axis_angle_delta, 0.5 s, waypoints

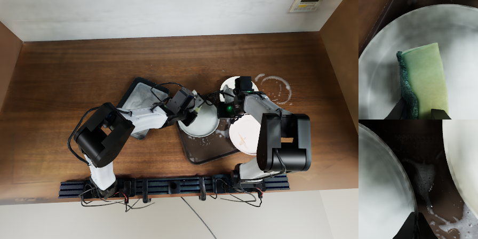R 293 -206 30, 20 33 -92, 10 -94 -31, 3. L 304 -88 31, 35 -47 -81, -77 -64 3, 18. Camera -44 -24 843, 36 -1 -93, -4 -100 -1

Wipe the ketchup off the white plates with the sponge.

right position: 0.0 0.1 0.1; rotation: 0.40 -0.27 0.88 0.6; gripper: 0.0
left position: -2.0 0.5 -0.2; rotation: 0.50 -0.65 0.57 1.8; gripper: 1.1
